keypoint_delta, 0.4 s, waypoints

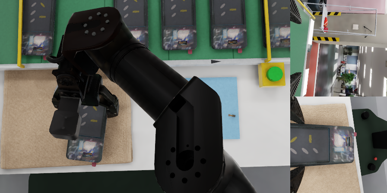R -156 803 47, -5 94 -35, -99 -1 13, 86. L -566 675 144, -11 4 99, 99 -8 11, 95. Camera 840, -2 99 12, 100 3 0

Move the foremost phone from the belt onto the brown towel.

R495514498496500514526501488 L500500500504500500496500500
